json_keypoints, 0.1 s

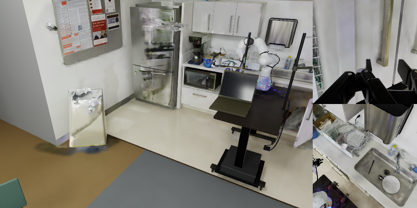R 302 458 -41, 83 -1 -55, -55 0 -83, 46. Camera -3036 -241 1180, 76 45 -46, 51 -86 0
{"arm": {"points": [202.4, 459.5, 25.4, 320.5, 458.0, -13.8, 284.1, 458.2, -68.5]}}

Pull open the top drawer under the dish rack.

{"arm": {"points": [233.4, 461.3, -12.0, 346.7, 460.2, -59.4, 316.9, 460.5, -102.1]}}
